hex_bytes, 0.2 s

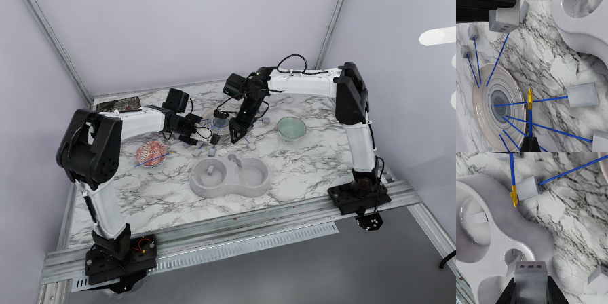R 29 662 560, -33 92 -21, 47 35 81, 23. L -81 673 591, 56 75 36, -37 61 -70, 1. Camera 768, 0 80 60, 100 0 0

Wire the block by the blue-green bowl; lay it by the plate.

84980480C810815834E6E8458068177F3817819FFF
